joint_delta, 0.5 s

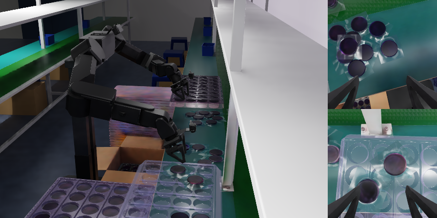R joints -34 71 46 -79 -77 -3 47, 459 -529 131, 50 0 -87, 0 -100 0, 73. L joints 48 -41 -70 118 51 54 -69, 432 159 153, 49 -14 -86, -26 -97 1, 75. Camera 518 -1829 799, -10 93 -34, 99 10 0

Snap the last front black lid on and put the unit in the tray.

done
